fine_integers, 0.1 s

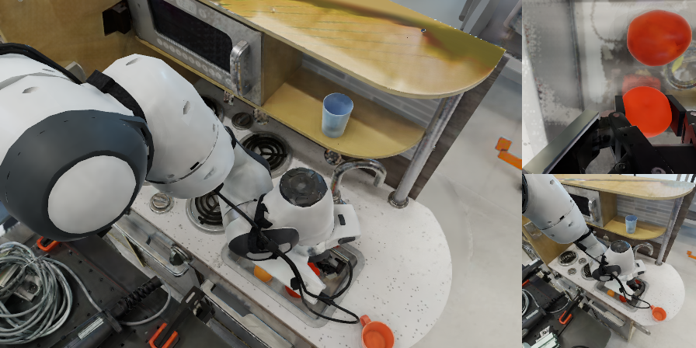R 602 -202 -42, 10 -10 -99, -4 99 -10, 42. Camera 269 -331 849, 42 34 -84, 64 -77 0
60219,-20177,-4232,-722,30408,-1526,4223

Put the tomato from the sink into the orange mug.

59973,-20548,-1932,-722,30408,-1526,241
